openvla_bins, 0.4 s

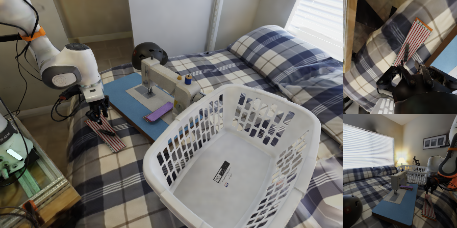R -318 22 834, -2 72 70, 29 -66 69, 42. Camera 732, 2 -71 -70

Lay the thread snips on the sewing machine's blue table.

126 137 137 127 131 131 125
